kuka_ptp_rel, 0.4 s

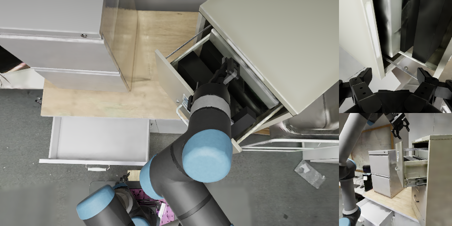R joints -235 -86 32 -76 -59 88, 485 -240 808, 73 -16 -67, -46 60 -65, 78. Camera 266 -135 1414, 20 0 -98, 1 -100 0

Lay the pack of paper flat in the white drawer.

PTP_REL {A1 -0.93, A2 3.27, A3 -3.95, A4 4.88, A5 1.50, A6 -0.82}
GRIP(78.5)
